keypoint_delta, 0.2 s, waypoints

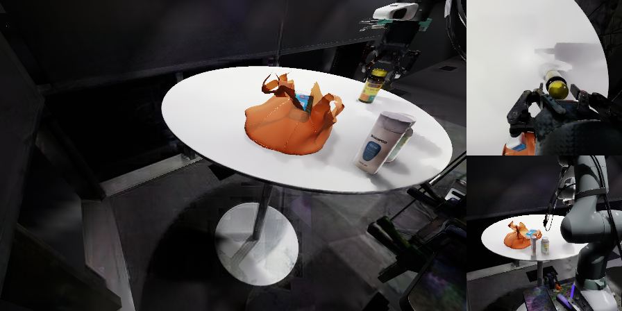R 491 181 650, 1 100 0, 77 -1 -63, 72. Camera 253, 2 62 78, 100 -4 0

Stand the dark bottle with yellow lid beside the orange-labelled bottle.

R502507506497500500499501502
